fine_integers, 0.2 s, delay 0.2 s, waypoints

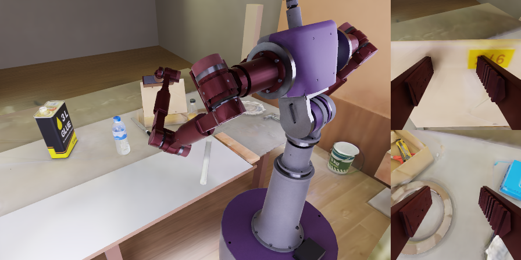R 603 -188 172, 65 16 -74, 24 -97 0, 53. L 751 154 229, 76 -34 -56, -41 -91 0, 49. Camera -460 801 804, 67 -51 -55, -61 -79 0
60313,-18825,17235,-28326,-3468,-10854,5297,75068,15381,22929,25557,-5483,13639,4948

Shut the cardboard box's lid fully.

60312,-18829,17232,-28347,-3483,-10888,5292,78809,13503,19618,25281,-5317,13796,4994
